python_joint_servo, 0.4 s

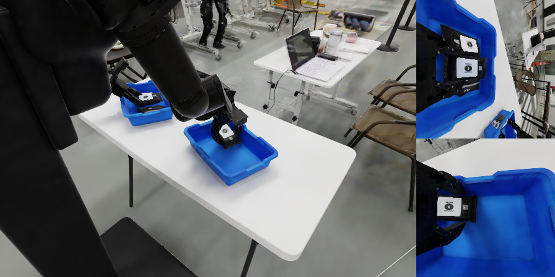R joints -35 -6 50 -66 -135 -61 -54, 458 -125 25, 18 -6 -98, -92 33 -19, 83. L joints 8 43 -8 -84 22 14 -27, 400 343 51, 63 -37 -68, -50 -87 1, 66. Camera -241 -591 697, 60 50 -63, 64 -77 1
right.servo_j([-0.603, -0.104, 0.876, -1.161, -2.358, -1.057, -0.950])
right.gripper.move(0.083)
left.servo_j([0.141, 0.742, -0.137, -1.474, 0.392, 0.241, -0.463])
left.gripper.move(0.066)

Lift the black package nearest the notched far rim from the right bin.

right.servo_j([-0.619, -0.100, 0.897, -1.120, -2.423, -1.048, -0.894])
right.gripper.move(0.048)
left.servo_j([0.117, 0.726, -0.156, -1.432, 0.375, 0.222, -0.466])
left.gripper.move(0.085)
